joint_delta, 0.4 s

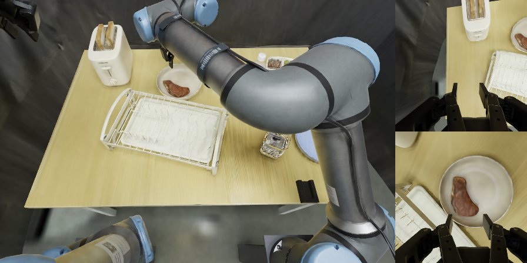R joints -55 -135 -52 -83 98 0, 702 66 155, -8 10 -99, 56 -82 -13, 53. L joints -67 -79 -89 -83 93 24, 491 386 443, 27 17 -95, 0 -98 -18, 38. Camera 65 -11 745, 48 0 -88, -1 -100 0

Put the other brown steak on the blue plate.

R515415554530503506499 L500500500500500500501
